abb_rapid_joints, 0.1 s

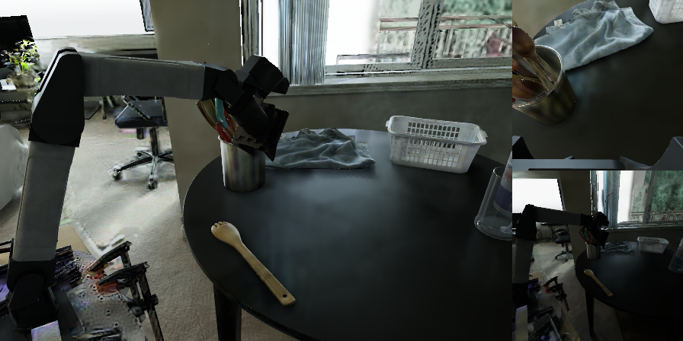R joints -11 113 102 -36 -26 -19, 505 -31 187, 69 32 -65, 36 -93 -8, 52. Camera 25 -575 518, 58 68 -46, 76 -65 -2
MoveAbsJ [-10.6,112.5,102.1,-36.1,-26.3,-18.7], vmax, fine, tool0;
g_MoveTo 52.1;

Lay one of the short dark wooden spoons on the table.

MoveAbsJ [-7.7,118.2,118.4,-38.4,-36.9,-22.7], vmax, fine, tool0;
g_MoveTo 51.8;
